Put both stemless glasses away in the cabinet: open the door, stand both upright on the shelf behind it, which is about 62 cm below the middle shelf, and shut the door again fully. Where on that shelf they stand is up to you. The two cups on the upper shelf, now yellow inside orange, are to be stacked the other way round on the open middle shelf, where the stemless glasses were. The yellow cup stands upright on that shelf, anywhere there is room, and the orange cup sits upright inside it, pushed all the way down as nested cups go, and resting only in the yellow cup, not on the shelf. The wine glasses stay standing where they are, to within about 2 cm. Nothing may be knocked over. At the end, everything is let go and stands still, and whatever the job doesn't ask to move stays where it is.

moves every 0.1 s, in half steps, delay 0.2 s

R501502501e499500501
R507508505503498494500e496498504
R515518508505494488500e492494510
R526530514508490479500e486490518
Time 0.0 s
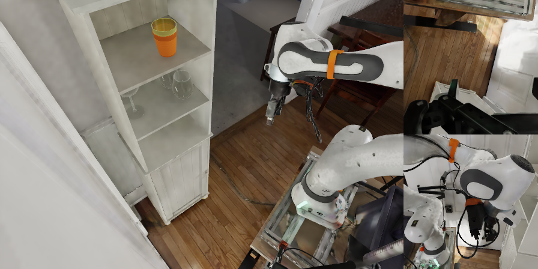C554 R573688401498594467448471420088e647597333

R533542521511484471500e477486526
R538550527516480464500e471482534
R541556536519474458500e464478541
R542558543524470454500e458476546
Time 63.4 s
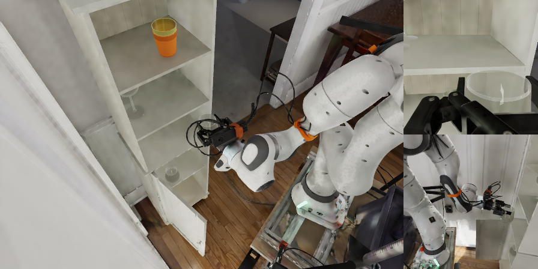C554 R507689406448512585585497553073e616589353

R468574491501496507490
R466580493501496507490
R468590491501496507490
R468572491501494507490
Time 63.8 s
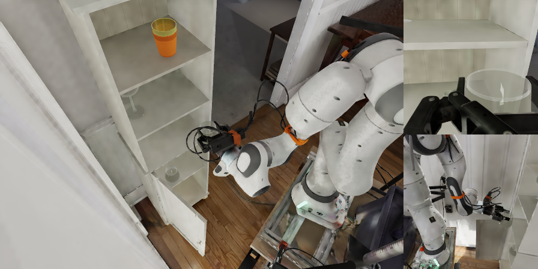C554 R508701406450514585586497551073e603590353

R468578491501494507490
R466584493501494507490
R468592491500494508490
R469576490501492510490
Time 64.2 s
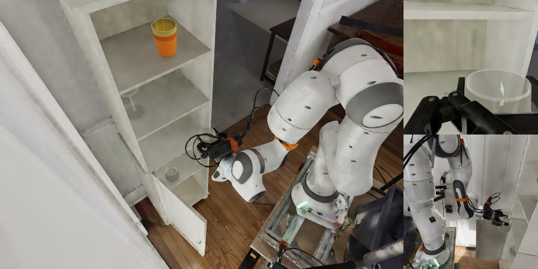C554 R507712406451515586587496550073e589594354

R469582490501492507490
R471588491501492507490
R474596492500494508490
R474578492500494508490
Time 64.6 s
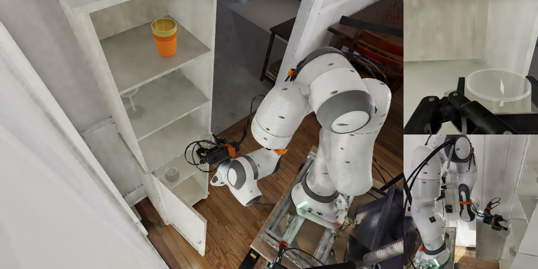C554 R506723407452516586587496550073e577599354

R474586492500494508490
R475590490500492508490
R475598490500492508490
R478580490500492508490
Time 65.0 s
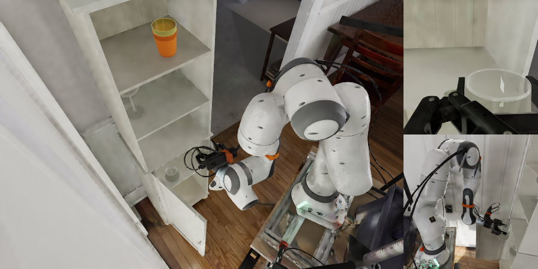C554 R506735407453518586587496549073e565607354

R479586492500494508490
R478590493500494508490
R479600495500494508490
R481582493500492508490
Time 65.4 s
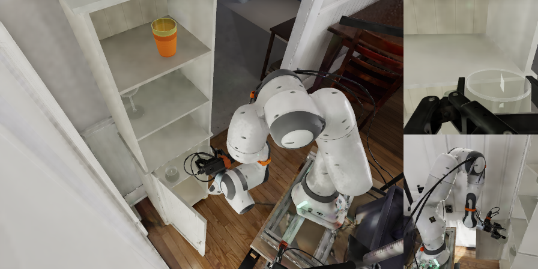C554 R505747407453519586587496548073e556616355

R482588495501492510490
R483592496501492510490e440600505
R485602498501492510490e442608507
R486586496501494510490
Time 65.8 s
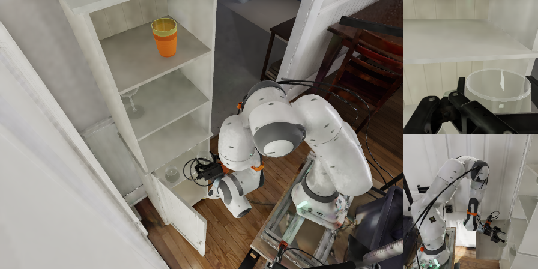C554 R504758407453520586588496548073e548626355

R487592498501494510490
R487596498501494510490
R487604498501494510490
R490586498501494510490
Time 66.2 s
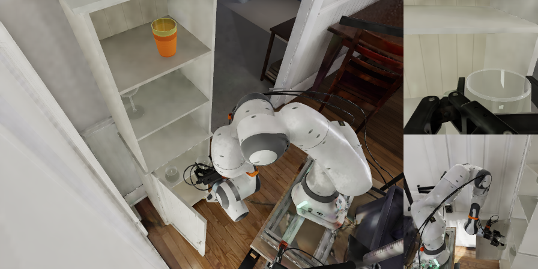C554 R504770407453519586587496548073e542638355

R492592500502494511490
R492596500505494512490
R490604501505494512490
R492588500504492513490
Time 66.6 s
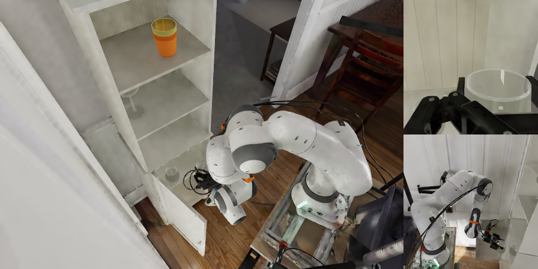C554 R503781408454518587588496548073e538650355

R491592502505492514490
R490594507506492513490
R487602512508492515490
R487584509506492513490
